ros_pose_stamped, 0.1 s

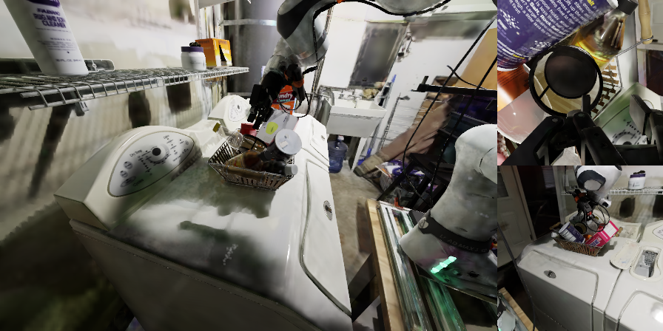R 592 31 189, 10 67 -73, 12 72 68, 40. Camera 380 529 356, 35 -78 -52, -90 -43 5
pose: {position: {x: 0.5921, y: 0.0309, z: 0.1891}, orientation: {x: 0.074, y: 0.927, z: 0.366, w: 0.026}}
gripper: {position: 0.0396}

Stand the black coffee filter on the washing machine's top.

pose: {position: {x: 0.5893, y: 0.0530, z: 0.1562}, orientation: {x: 0.082, y: 0.926, z: 0.368, w: 0.030}}
gripper: {position: 0.0404}
